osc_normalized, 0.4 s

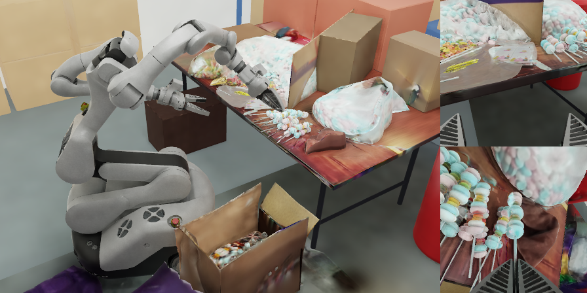R 638 -13 749, 68 -31 -67, 51 -47 72, 3. L 341 267 625, 93 2 -35, 1 -100 -2, 119. Camera 165 -1605 1674, 11 82 -56, 99 -13 0

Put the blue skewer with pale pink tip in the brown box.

[-0.004, -0.007, 0.004, 0.005, -0.001, -0.004, 0.96, 0.000, 0.000, 0.000, 0.000, 0.000, 0.000, -0.99]
